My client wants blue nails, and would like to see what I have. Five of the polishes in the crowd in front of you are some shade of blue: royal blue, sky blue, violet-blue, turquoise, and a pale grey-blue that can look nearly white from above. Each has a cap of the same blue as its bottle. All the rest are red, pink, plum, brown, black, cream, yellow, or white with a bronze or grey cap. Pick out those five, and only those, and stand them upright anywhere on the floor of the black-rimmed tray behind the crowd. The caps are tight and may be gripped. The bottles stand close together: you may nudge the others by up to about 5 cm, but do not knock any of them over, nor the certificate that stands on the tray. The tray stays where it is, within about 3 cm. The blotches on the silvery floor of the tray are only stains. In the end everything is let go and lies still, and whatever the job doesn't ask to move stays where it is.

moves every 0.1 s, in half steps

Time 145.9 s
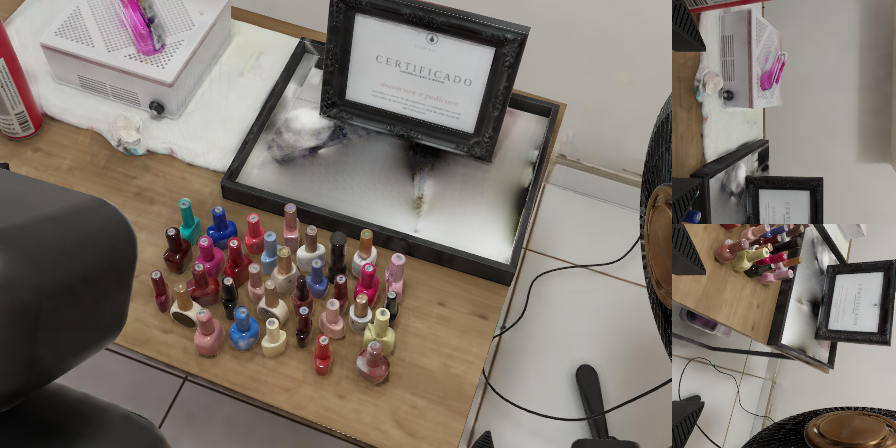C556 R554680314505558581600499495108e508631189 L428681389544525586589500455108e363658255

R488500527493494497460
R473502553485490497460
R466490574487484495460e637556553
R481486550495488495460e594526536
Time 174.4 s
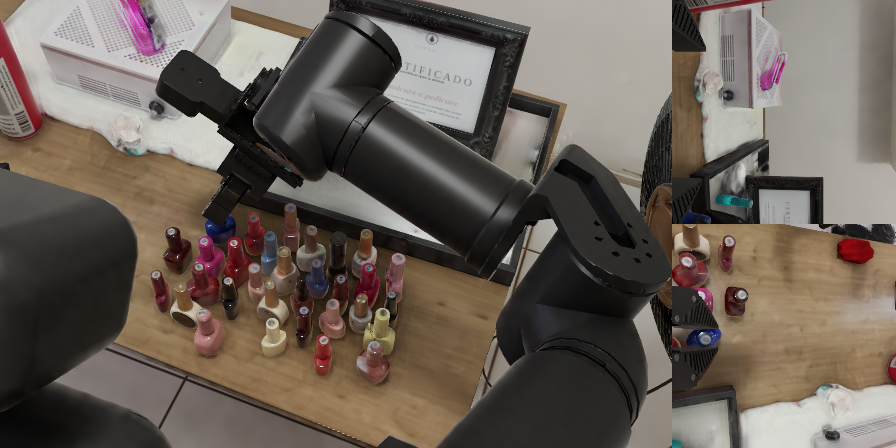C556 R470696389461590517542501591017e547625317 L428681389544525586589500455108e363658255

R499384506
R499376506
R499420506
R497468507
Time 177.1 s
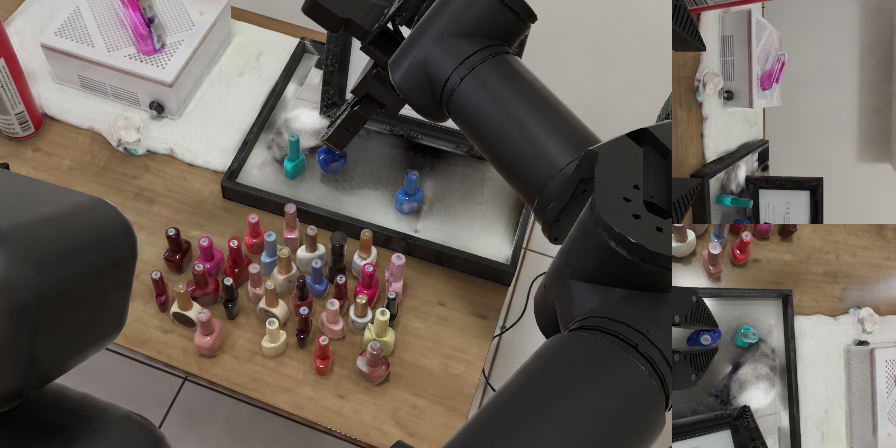C556 R505690411460590518542500591017e551616317 L428681389544525586589500455108e363658255

R500532500
R500526500
R500520500
R500516500
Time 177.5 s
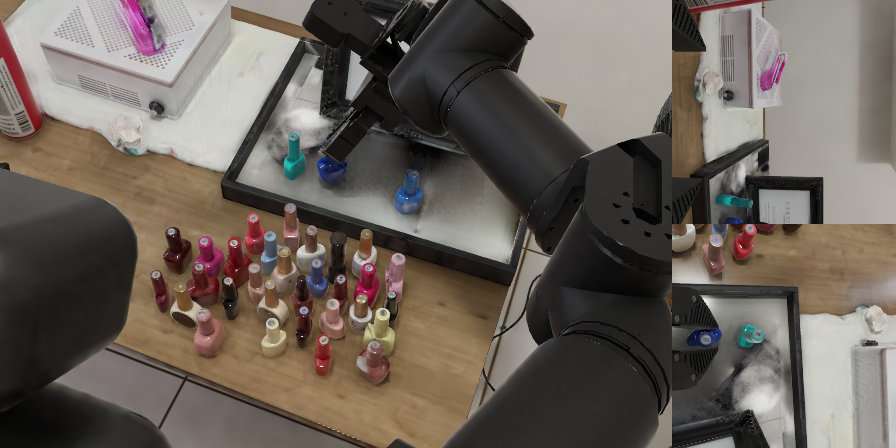C556 R505695411460590518542500591017e550618317 L428681389544525586589500455108e363658255

R500516500
R500514500
R500514500
R500514500
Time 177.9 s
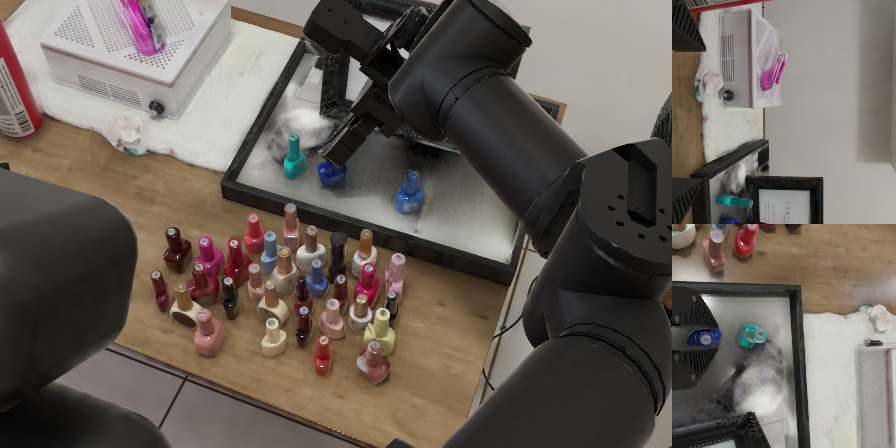C556 R505697412460590518542500591017e550619317 L428681389544525586589500455108e363658255

R500512500
R500506500
hold
hold
hold
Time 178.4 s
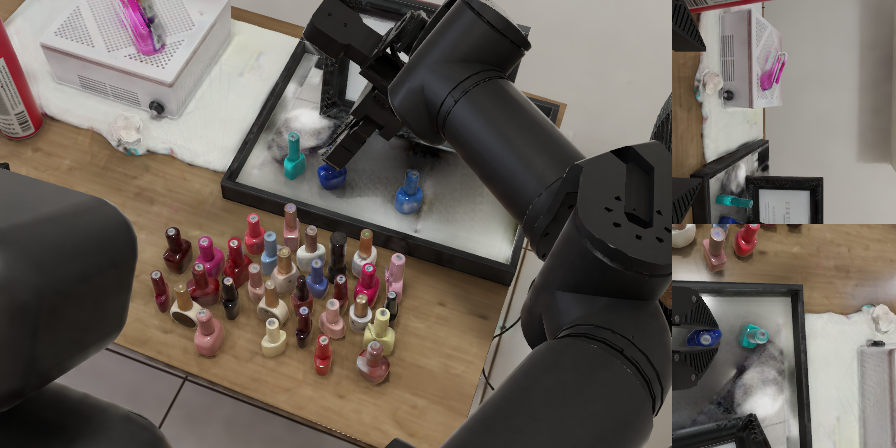C556 R505698411460590518542500591017e549620317 L428681389544525586589500455108e363658255

R500500502500500500514
R500500500500500500509
R500470500500500500506
R500440500
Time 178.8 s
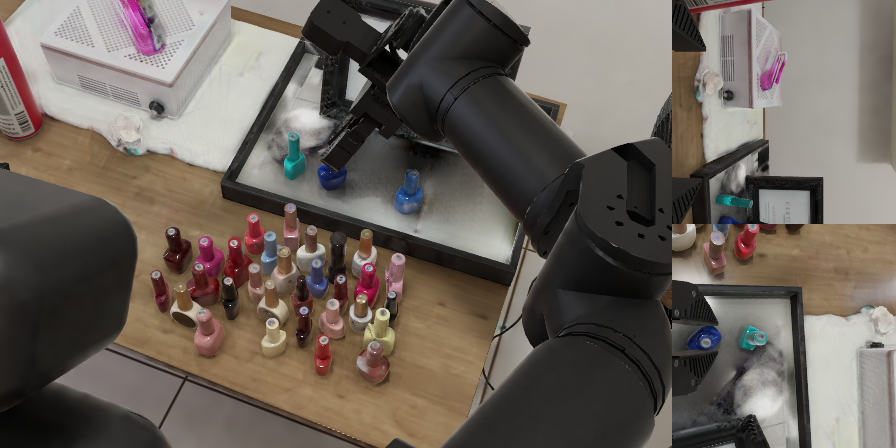C556 R505695411461590518542500591024e550619316 L428681389544525586589500455108e363658255

R485432479500508498500
R471444453497514497500
R459472438497516495500
R461492439497518495500
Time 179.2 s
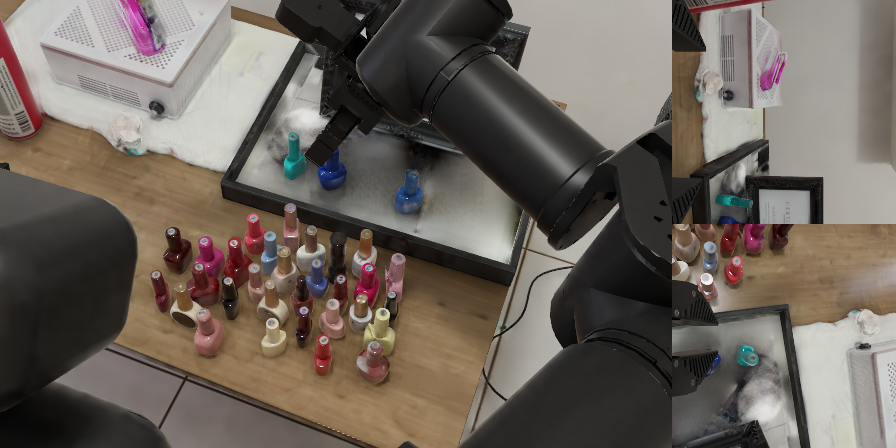C556 R500687402466592521552500585024e554616314 L428681389544525586589500455108e363658255

R463506445495514497500
R463508447495514497500
R463508445497514495500
R459506446495512497500
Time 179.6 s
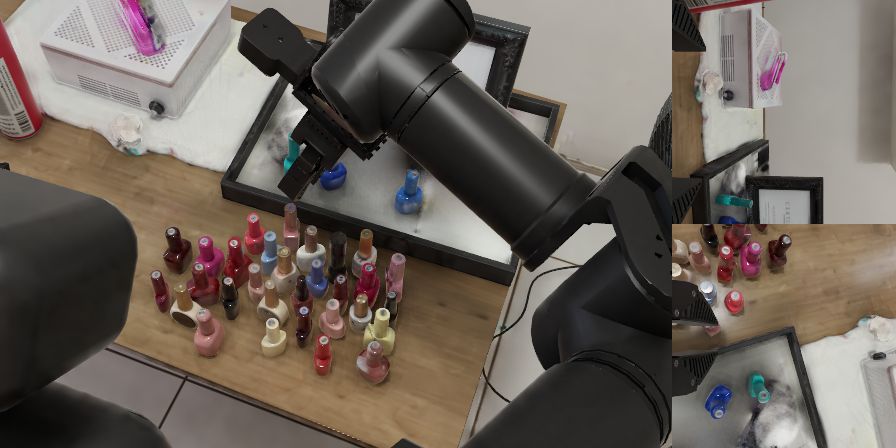C556 R494689391473594522562499579024e552623313 L428681389544525586589500455108e363658255

R472504467496508501500
R476502477498506502500
R482504473498508498500
R477504470498506500500
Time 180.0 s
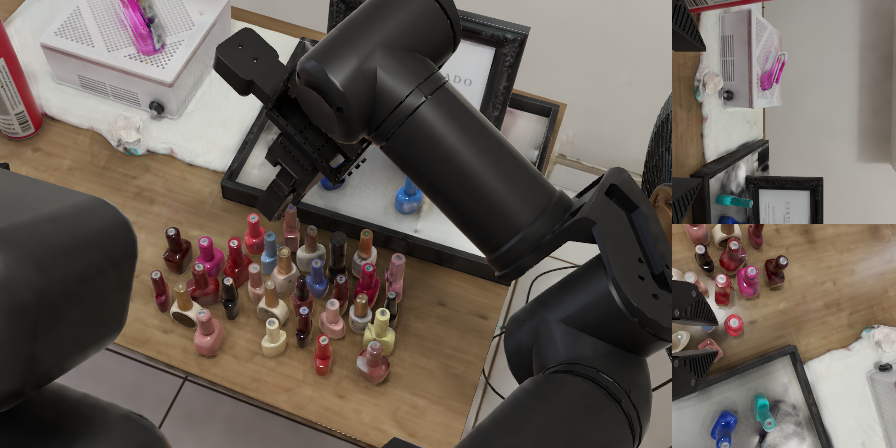C556 R489690385475594522566500575024e549628314 L428681389544525586589500455108e363658255

R492500483498506498500
R495502487498506498500e501488504
R495502489
R496502491500504498500
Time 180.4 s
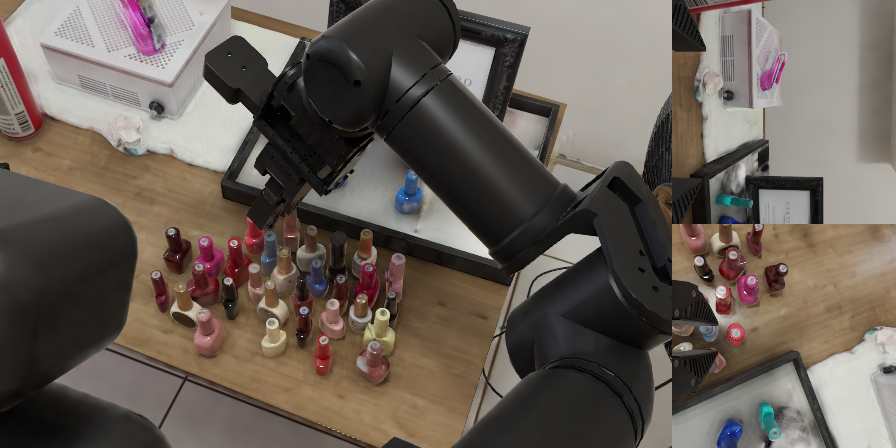C556 R488690383477595522568499573024e549626314 L428681389544525586589500455108e363658255

R495502489
R493502487498502500500e505488503
R495502489498504500500e507482503
R503502495
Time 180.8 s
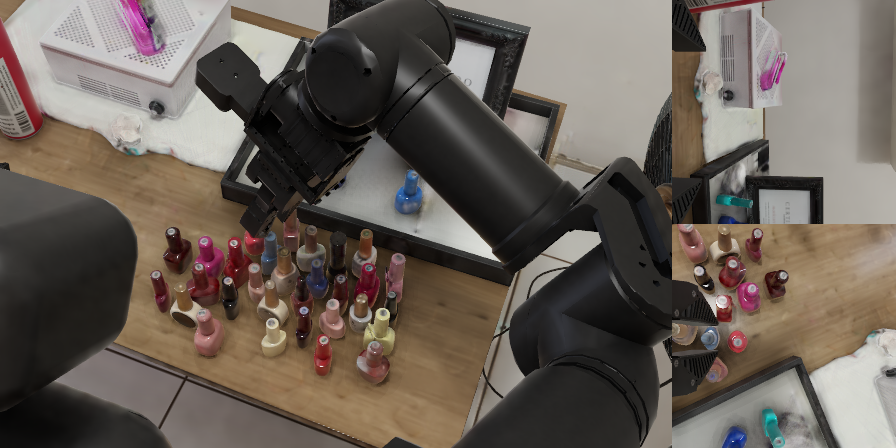C556 R486691381477595522570500572024e550626314 L428681389544525586589500455108e363658255

hold
hold
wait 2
R500506502
R499512504
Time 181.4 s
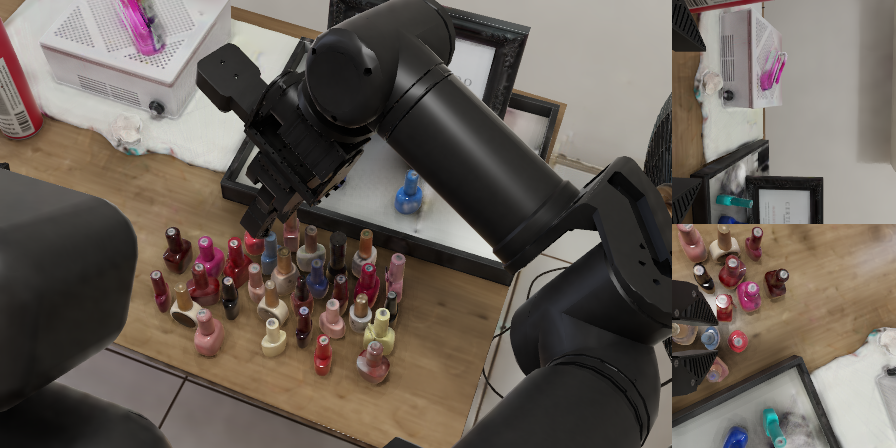C556 R486691381477595522570500571024e550625314 L428681389544525586589500455108e363658255

R500524502e506486501
R498532498e508482500
R505530497
R504524499
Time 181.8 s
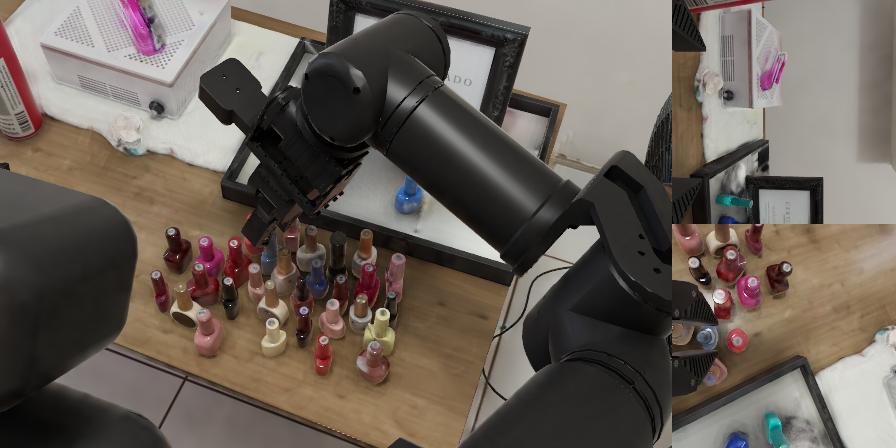C556 R486696381478595522570500571024e551623314 L428681389544525586589500455108e363658255

R500520500
R499518496e505480503
R499514496e507474505
R508512500
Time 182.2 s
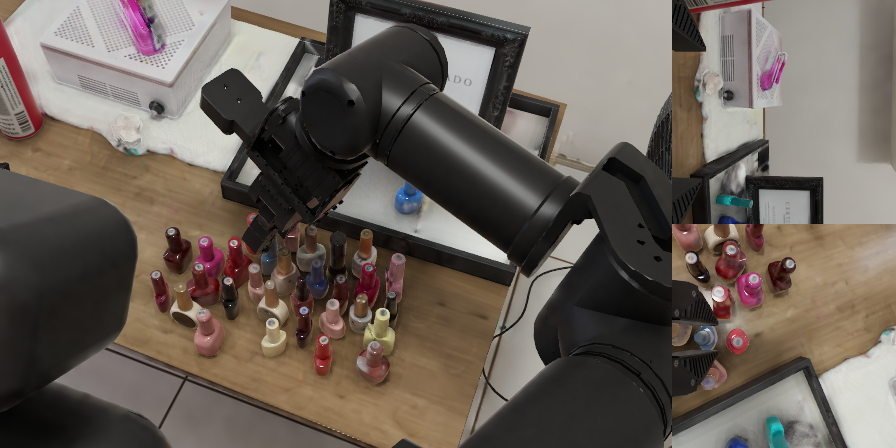C556 R486700381477595522570500571024e552621314 L428681389544525586589500455108e363658255

R502512500
R500512500
R500510498e501488504
R500506498e501486504
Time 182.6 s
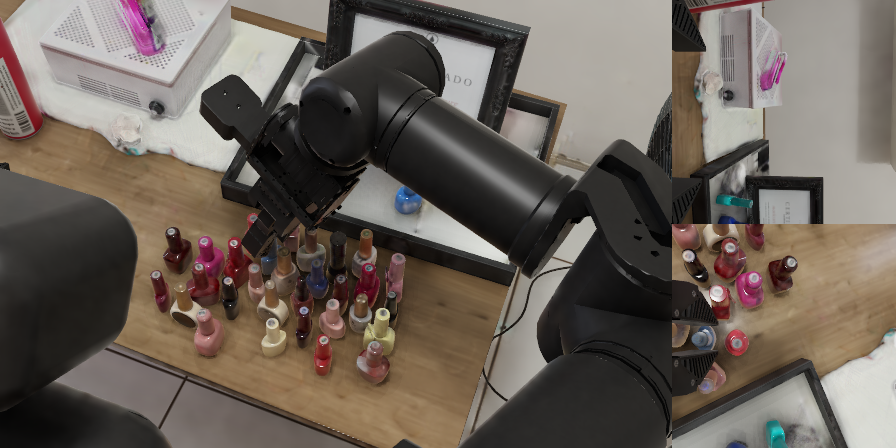C556 R486702381477595522570500571024e553621314 L428681389544525586589500455108e363658255

R504500499
hold
hold
hold
hold
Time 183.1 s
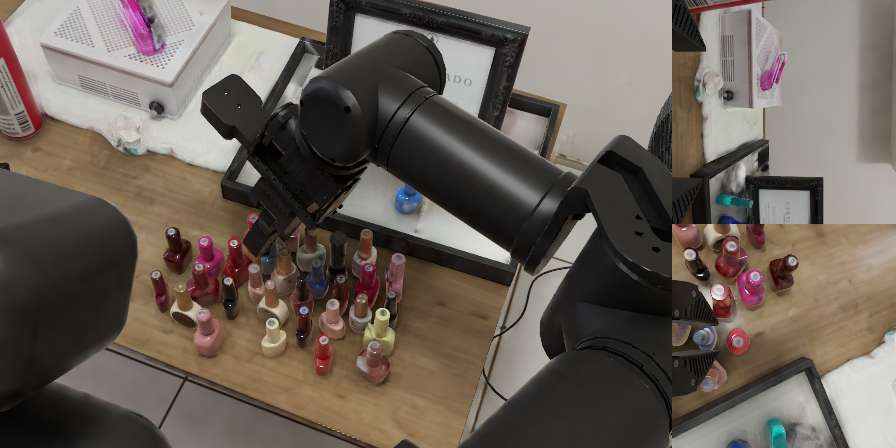C556 R486701381477595522570500571024e553620314 L428681389544525586589500455108e363658255

R500502500500500498483
R500502500500500498483
R498500500500500500488
R500498500500500500493
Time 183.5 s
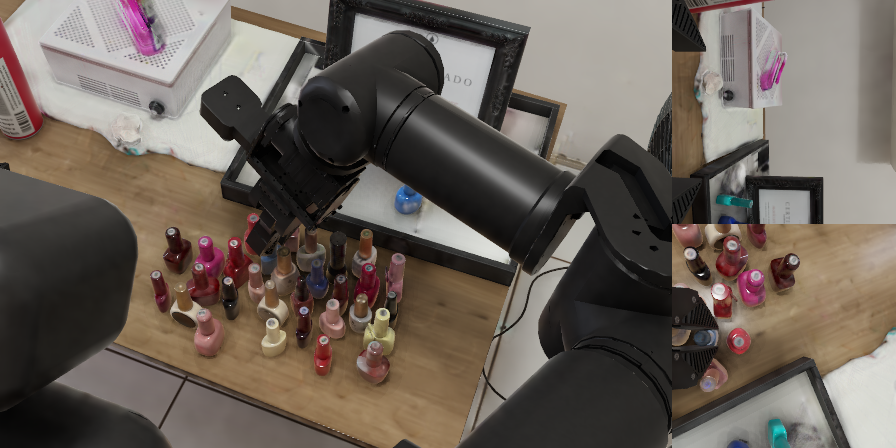C556 R486702381478595522570500571015e552619314 L428681389544525586589500455108e363658255

R500498500500500500493
R500500500500500500493
R500484500
R500468500
R501432504
R501408504
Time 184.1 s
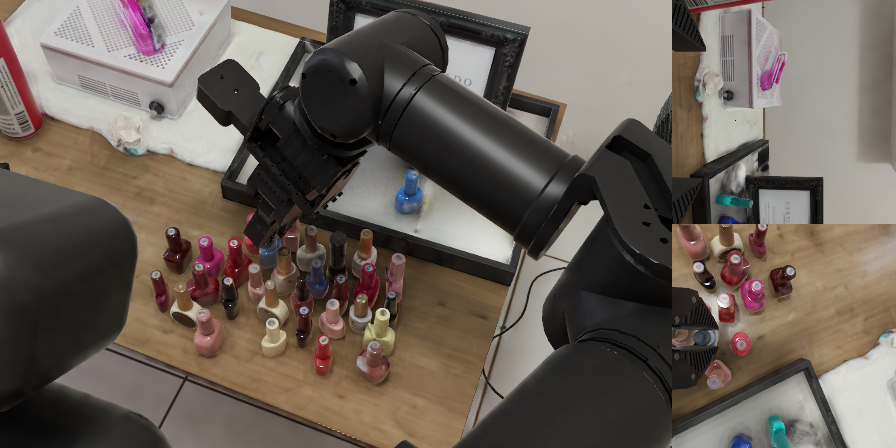C556 R486693380478595521570501571015e553615315 L428681389544525586589500455108e363658255

R500388510
R500382508e502416510
R500424510e501440506
R507472511
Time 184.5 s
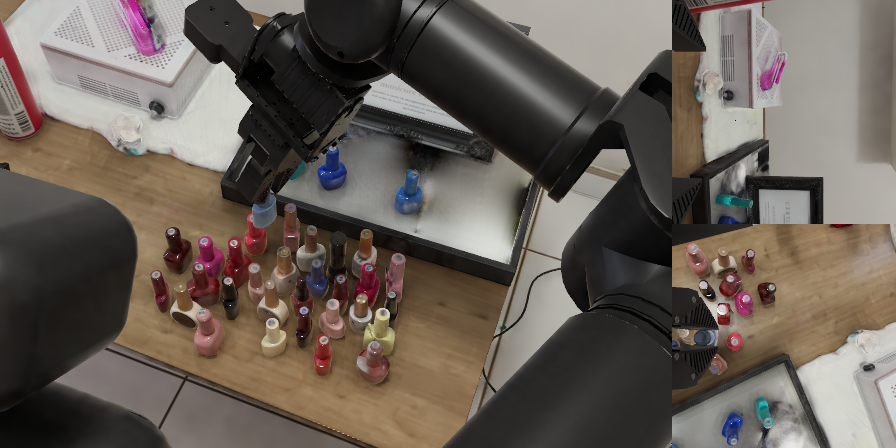C556 R486675381478595522570500571015e553604317 L428681389544525586589500455108e363658255

R504502501
hold
hold
R525502519500506500490
R548502538500512500490
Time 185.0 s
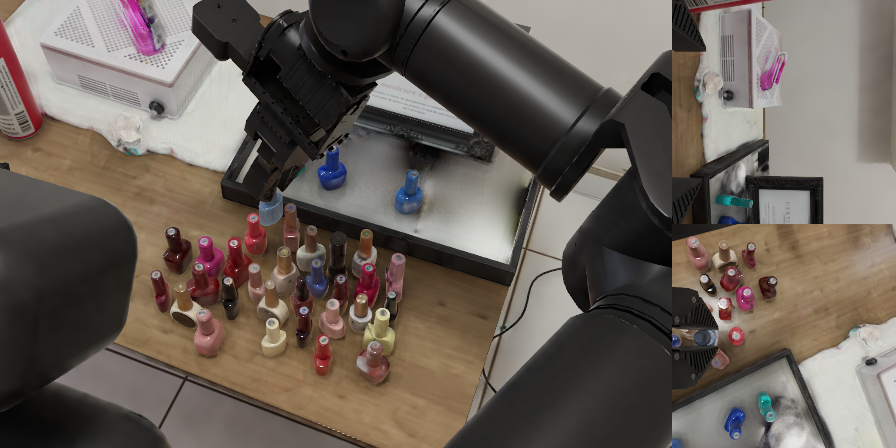C556 R487676382478595522571500571015e553604317 L428681389544525586589500455108e363658255

R561500550500514500490
R538498532500510500490e505472497
R538496532500510500490e503468497
R553498541500512498490
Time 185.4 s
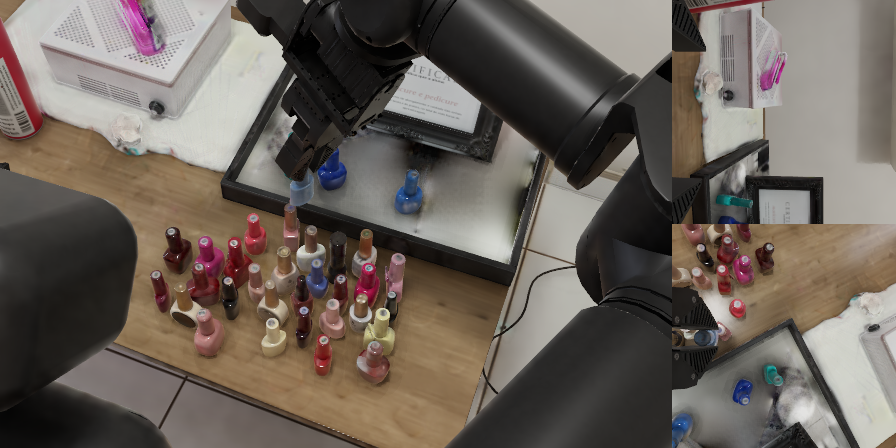C556 R496676389479595523576501565015e554601316 L428681389544525586589500455108e363658255

R563496551502516498490
R536498533502510500490
R534500533502510500490
R544504541500512500490e493482506
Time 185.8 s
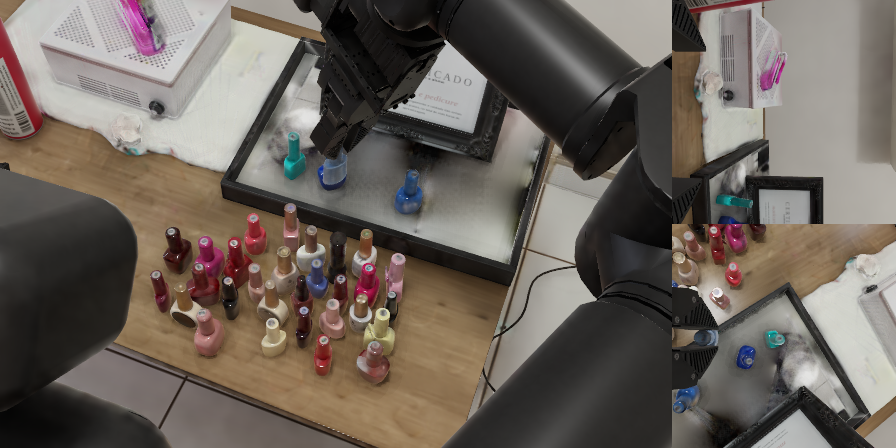C556 R507676398482595525582500557015e553599317 L428681389544525586589500455108e363658255

R556506549500514500490e490482509
R541502534502508498490
R526526523502510500490
R519550522500512502490
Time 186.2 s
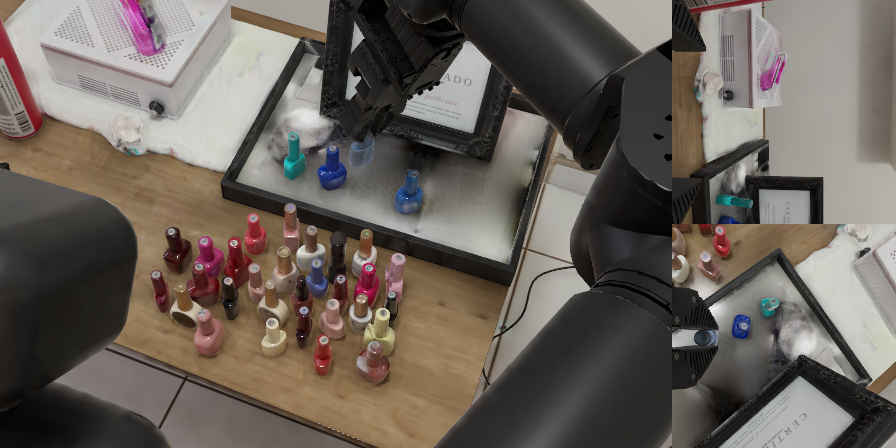C556 R515679405484595527586500550015e552598318 L428681389544525586589500455108e363658255

R525564519498514500490
R515544511498508500490
R503538503500504500490
R500538502
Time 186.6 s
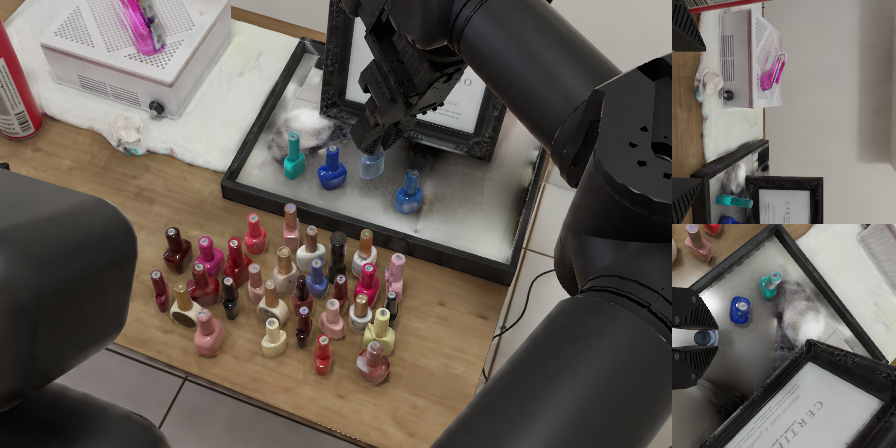C556 R518688408486595528589500545015e551603319 L428681389544525586589500455108e363658255

R497540497
R498532498498502500490
R498524500
R498520500
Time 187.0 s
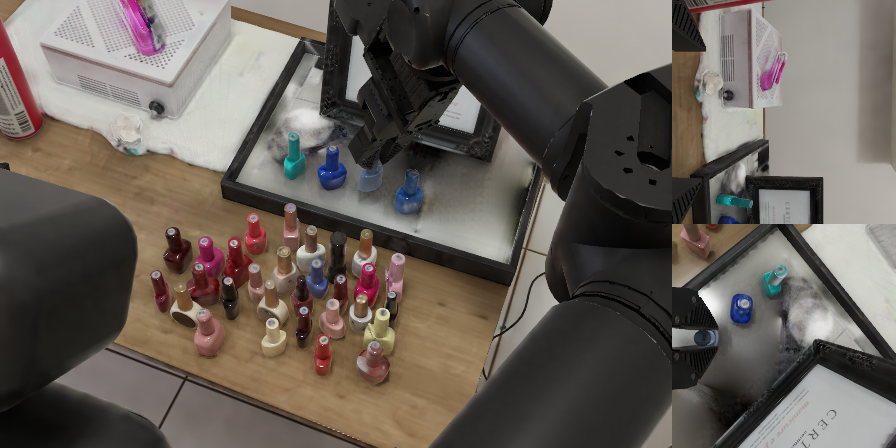C556 R518694407486595527590500544015e550606319 L428681389544525586589500455108e363658255

R498516500
R498516500500502500490
R498514500
R496514499
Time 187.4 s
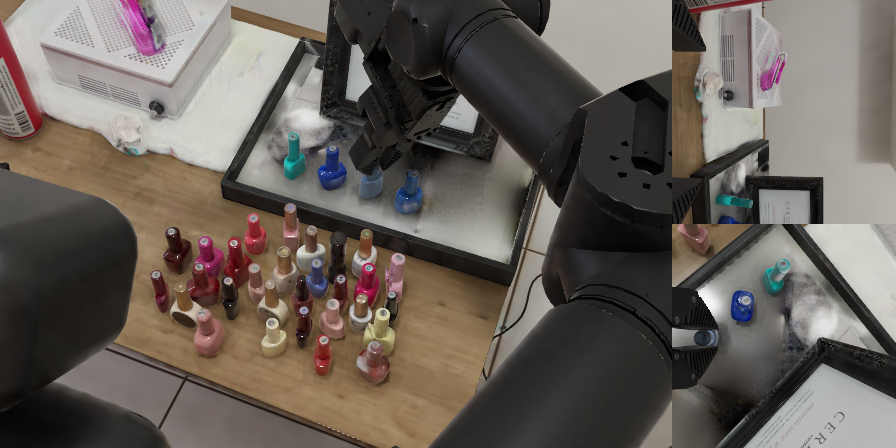C556 R518697407487595527590500543015e550608319 L428681389544525586589500455108e363658255

R496512501
R498508500
R498504500
hold
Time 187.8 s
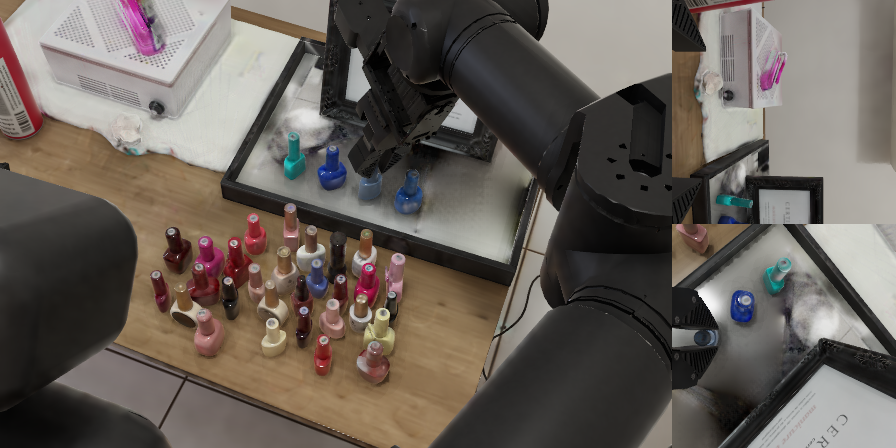C556 R518698407487595527590500543015e550608319 L428681389544525586589500455108e363658255

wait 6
R500500500500500500514
R500498500500500500508
R500466500500500500505
R500432498
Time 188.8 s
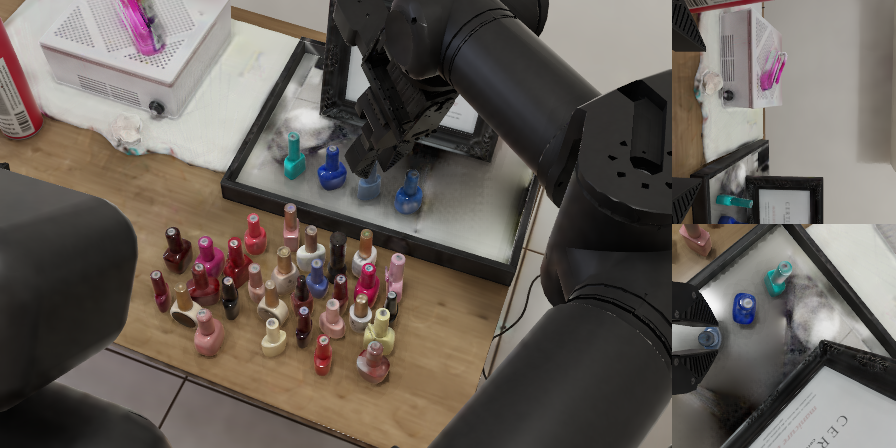C556 R518695407487595527590501543022e550607319 L428681389544525586589500455108e363658255

R488428482498512500500
R481450461492524500500
R471480445486528501500
R471498443485530499500
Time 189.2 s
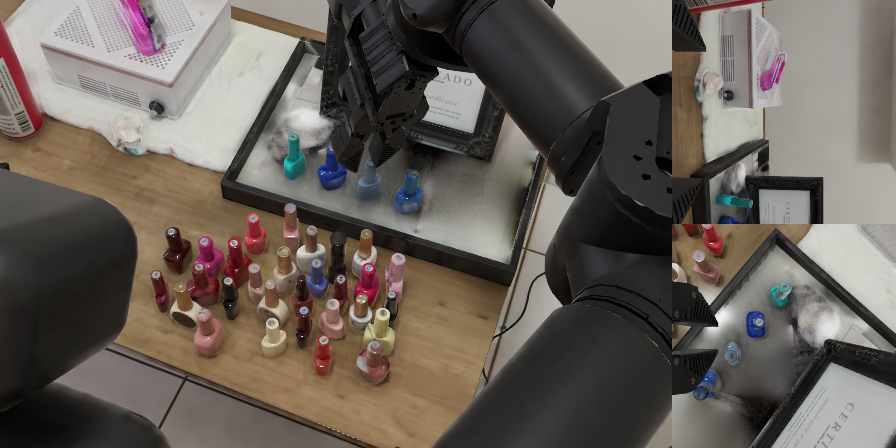C556 R514686399492597523596502527022e551606318 L428681389544525586589500455108e363658255

R472510439485530499500
R472512439485530499500
R473514436484530500500
R473514436484530500500
